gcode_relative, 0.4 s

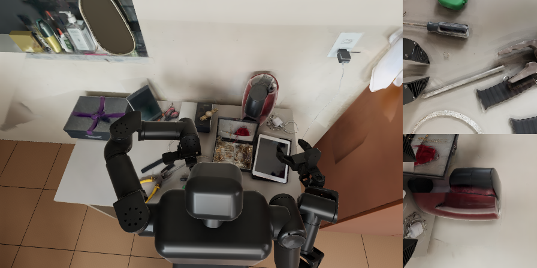R 370 -329 226, 92 27 -27, 29 -96 1, 94. L 325 104 13, 0 0 -100, 97 25 0, 18. Camera -119 14 1174, 48 3 -88, 3 -100 -2

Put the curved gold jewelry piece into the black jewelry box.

T2 G91 G1 X5.0 Y-3.6 Z34.7 A0.2 B-0.1 C0.5 S18.3
